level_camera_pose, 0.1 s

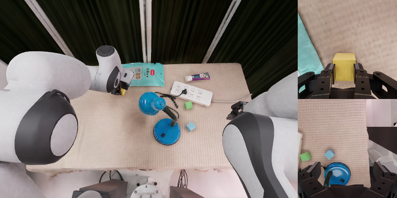R 263 526 112, 0 100 -1, -10 -1 -99, 85. L -171 804 410, 0 100 -1, -33 -1 -94, 25. Camera 840, -1 92 40, 100 2 0
R566632278500600499490499401085 L457701352500600499467499406025

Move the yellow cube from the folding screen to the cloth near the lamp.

L458700352500600499467499406000
